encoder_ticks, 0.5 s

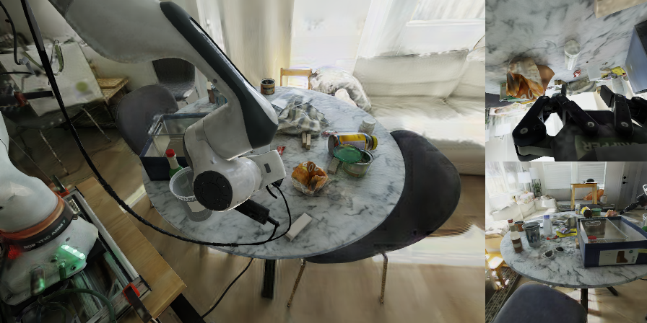R joints -10 23 -33 -132 102 124 -132, 512 -280 108, 77 27 -58, -20 96 17, 60. Camera 125 -572 576, 52 52 -68, 67 -74 -6
1934,2307,1675,542,3212,3456,552,60

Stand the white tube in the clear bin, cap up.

1928,2344,1680,554,3224,3457,543,60
